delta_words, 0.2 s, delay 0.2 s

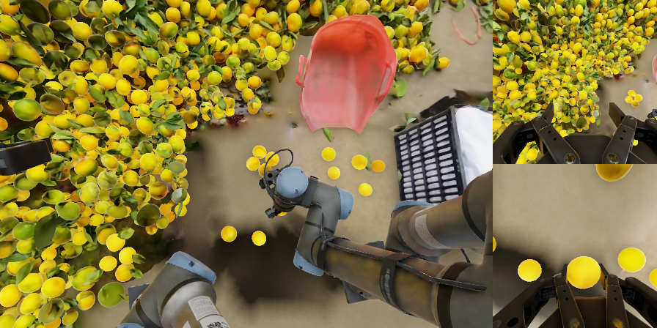R 201 871 24, 13 97 -19, 83 0 55, 50. L -303 351 94, -6 87 48, 99 0 13, 88. Camera 958, 8 97 21, 100 -8 0

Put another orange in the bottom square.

R left 10 up 13 away 10 tipaway 1 cw 2 tipleft 1 close 39
